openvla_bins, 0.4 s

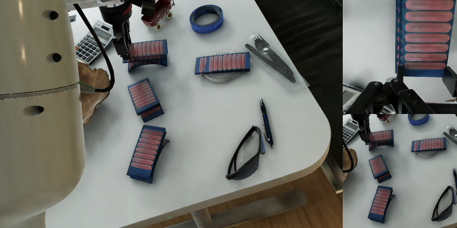R -119 -174 993, 11 59 80, 3 80 -60, 56. Camera 717, -25 -57 -78

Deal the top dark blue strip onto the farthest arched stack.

127 129 131 128 128 128 130
